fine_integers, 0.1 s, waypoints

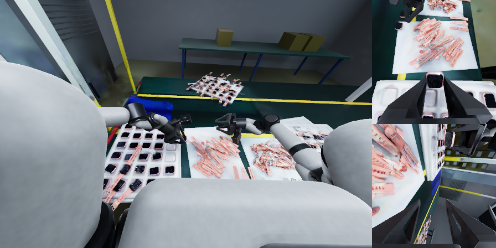R 504 -125 120, 23 92 -33, 2 33 94, 56. L 401 57 119, 3 -65 -76, -100 -7 2, 36. Base. Camera 60 56 567, 70 -2 -71, 1 -100 4
50386,-12550,12027,2178,24130,17031,5612,40134,5661,11891,18797,-17374,6728,3571,0,0,0

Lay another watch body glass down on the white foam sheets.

48899,-11304,11674,2312,23819,17356,5710,41168,5027,12323,18038,-16840,7498,2564,-10,12,-4
